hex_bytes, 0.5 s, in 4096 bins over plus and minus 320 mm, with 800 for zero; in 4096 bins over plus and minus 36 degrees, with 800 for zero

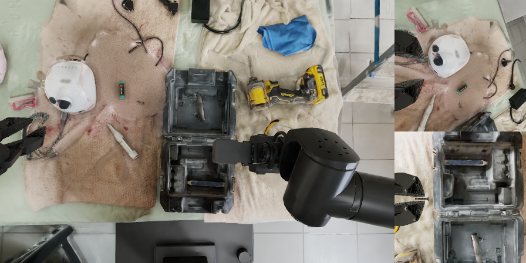R 154 765 2, -14 99 1, 5 -1 100, 6. L -344 683 65, 27 82 50, 88 -1 -47, 32. Camera 860, 4 100 8, 100 -4 0

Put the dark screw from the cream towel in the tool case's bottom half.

99273297382F81977BFFF800800800800800800A74
